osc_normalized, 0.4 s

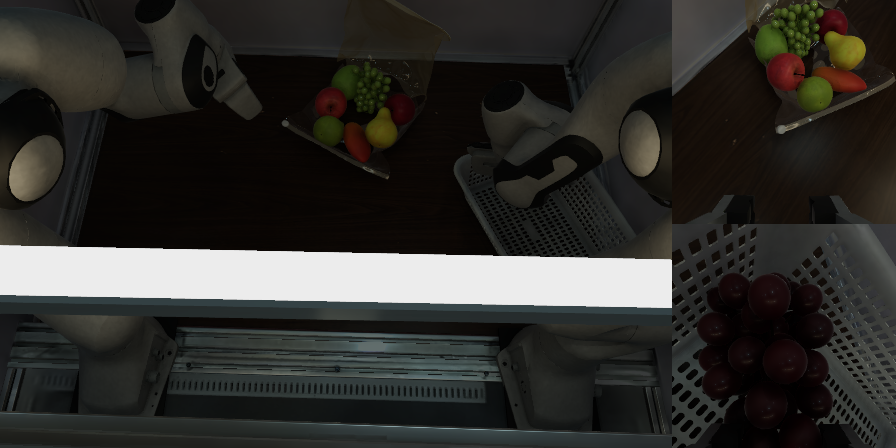R 338 -376 108, -3 -42 -91, -35 -84 40, 36. L 445 207 236, 22 -30 -93, -81 -59 0, 27. Camera -298 19 1150, 45 -1 -89, 3 -100 2

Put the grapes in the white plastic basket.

[-0.002, -0.003, -0.001, 0.000, 0.000, 0.000, 0.26, 0.000, 0.000, 0.000, 0.000, 0.000, 0.000, 0.29]
